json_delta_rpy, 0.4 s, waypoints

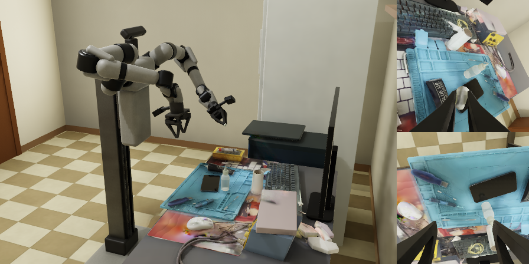R 310 -224 272, 11 1 -99, 10 99 2, 59. L 405 107 220, 64 -65 -40, -31 -70 64, 12. Camera 900 -1663 843, -31 89 -34, 94 33 0

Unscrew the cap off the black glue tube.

{"right": {"position": {"x": -17.6, "y": -40.2, "z": 36.0}, "rotation": {"roll": -1.6, "pitch": -3.5, "yaw": -0.8}, "grip": 0.66}, "left": {"position": {"x": -0.3, "y": 1.4, "z": -1.1}, "rotation": {"roll": -0.3, "pitch": 0.0, "yaw": 0.0}, "grip": 0.00}}
